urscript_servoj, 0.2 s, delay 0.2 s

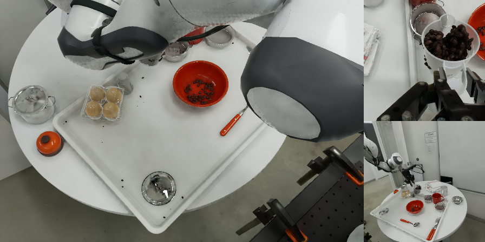R joints 20 53 -12 -75 -20 121 -65, 723 63 188, 2 -44 -90, -100 0 -2, 26. Camera 223 331 828, 35 -29 -89, -64 -77 0
servoj([0.3572, 0.9268, -0.2015, -1.3108, -0.3476, 2.1084, -1.1290])
rq_move(178)

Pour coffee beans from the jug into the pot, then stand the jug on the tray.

servoj([0.0879, 1.0007, -0.0290, -1.1359, -0.0936, 2.1220, -1.3798])
rq_move(254)
